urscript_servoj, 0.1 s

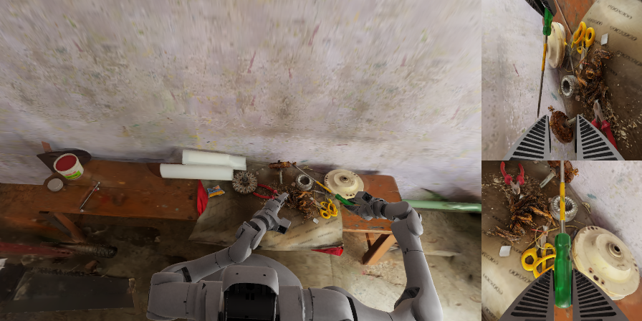R joints -70 -70 19 -94 15 -21 58, 511 -473 137, 51 29 -81, 76 -60 26, 26. L joints 36 20 62 -129 87 35 -64, 487 -154 209, 73 -46 -51, -42 29 -86, 39. Camera -117 15 1377, 57 3 -82, 4 -100 0
servoj([-1.2142, -1.2192, 0.3375, -1.6468, 0.2692, -0.3714, 1.0119]) # right
rq_move(200) # right
servoj([0.6292, 0.3503, 1.0795, -2.2519, 1.5191, 0.6125, -1.1139]) # left
rq_move(172) # left

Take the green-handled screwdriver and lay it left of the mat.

servoj([-1.3070, -1.2098, 0.4339, -1.8763, 0.2724, -0.5786, 1.0203]) # right
rq_move(255) # right
servoj([0.6281, 0.3526, 1.0767, -2.2547, 1.5150, 0.6104, -1.1110]) # left
rq_move(170) # left
